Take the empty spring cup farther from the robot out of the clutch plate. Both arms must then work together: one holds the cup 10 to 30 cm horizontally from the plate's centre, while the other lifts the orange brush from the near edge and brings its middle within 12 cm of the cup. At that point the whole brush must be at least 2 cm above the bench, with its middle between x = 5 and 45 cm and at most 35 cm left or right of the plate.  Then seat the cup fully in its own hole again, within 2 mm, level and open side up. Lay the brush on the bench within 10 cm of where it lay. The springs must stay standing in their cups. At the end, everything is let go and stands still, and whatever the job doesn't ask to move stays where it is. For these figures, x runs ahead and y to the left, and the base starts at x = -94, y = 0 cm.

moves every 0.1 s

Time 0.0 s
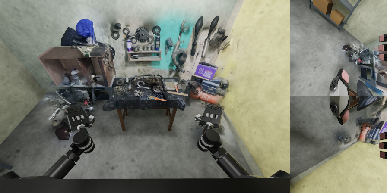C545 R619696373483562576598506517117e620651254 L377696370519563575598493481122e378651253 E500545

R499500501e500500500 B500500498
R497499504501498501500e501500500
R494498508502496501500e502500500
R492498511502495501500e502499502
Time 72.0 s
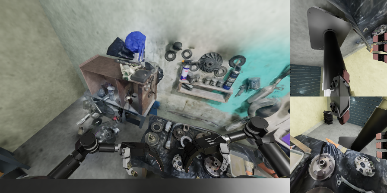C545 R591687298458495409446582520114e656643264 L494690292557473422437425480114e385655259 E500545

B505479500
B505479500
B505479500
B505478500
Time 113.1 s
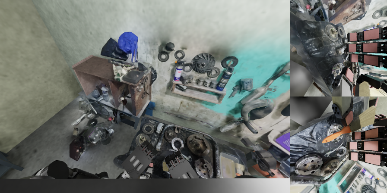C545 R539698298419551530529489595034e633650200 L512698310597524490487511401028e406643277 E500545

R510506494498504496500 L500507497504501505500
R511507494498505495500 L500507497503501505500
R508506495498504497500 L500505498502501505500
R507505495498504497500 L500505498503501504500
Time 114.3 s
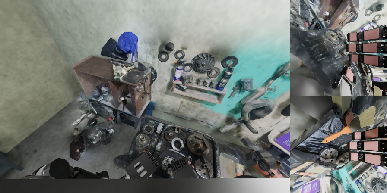C545 R553707291440570539545489589034e624643185 L511707307587549493479523405028e407642278 E500545

R508505495498504496500 L501505498502501504500
R507505495498503497500 L500505498502501505500
R509507495498504496500 L499507498504501506500
R510507494498505495500 L500508498504501505500
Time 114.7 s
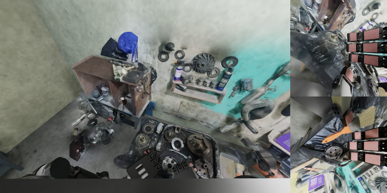C545 R557709289447575541550489586034e620641181 L511709306583556494476526406028e408642279 E500545

R510507494498505495500 L501507498503501505500
R508506495498504497500 L500506498502501504500
R508506495498503497500 L500506498503501504500
R510506495498504495500 L500507498504501506500
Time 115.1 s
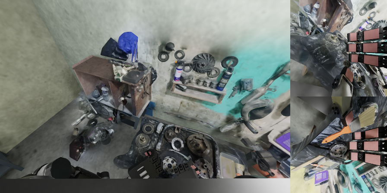C545 R561712286455579541554488583034e616640178 L511712306578563496473528408028e409642279 E500545

R510507495498505495500 L500507497503501506500
R509507494498505496500 L500507497503501505500
R508505495498504497500 L500506498503501504500e499503496
R508506495498503496500 L500506498503500504500
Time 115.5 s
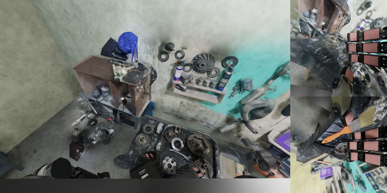C545 R565714284462582542559486580034e611638176 L512715305573568498469530410028e409642279 E500545

R510507495498504495500 L500507498503500505500
R510507495498505496500 L500507498503501505500
R510507494498505496500 L500507498504501505500
R508506495498504496500 L500506498503501505500
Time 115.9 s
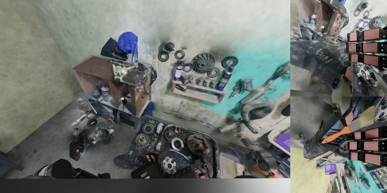C545 R570717282472587541563484576034e605637175 L511718304567574502466533412028e410642278 E500545

R507506496498503496500 L500506498502501505500
R509506495498504496500 L500507498503501505500
R509506495499504496500 L500506498503501504500
R507506496499503497500 L500506498503501504500
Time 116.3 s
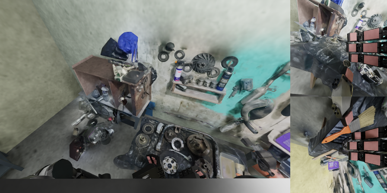C545 R574720280480589541566482573034e601636175 L511720303561579504462534414028e411642277 E500545

R506505496498503497500 L500506498502501504500
R506504497499503497500 L500504498502500503500
R503506499 L500505499
R500507500 L501507499
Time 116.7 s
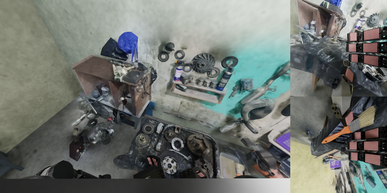C545 R575722279484590540568481571034e599636176 L511723303559581506461535415028e412643276 E500545

R500506500 L500507500
R500505500 L500506500
R500505500 L500505500
R500504500 L500505499
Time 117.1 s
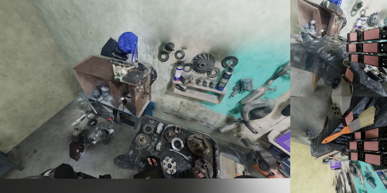C545 R576724279484590540568481571034e599637177 L511725303559581506461535415028e413643273 E500545

R500504501 L500505499
R500504501 L500504500
R500503500 L500504500
R500503500 L500504500
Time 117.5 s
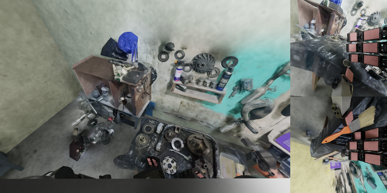C545 R576725279484590540568481571034e599638178 L511727303559581506461535415028e414644271 E500545

R500503500 L501503499
R500502500 L501503499
R500502500 L500503500
R499503500 L500502500e496503496
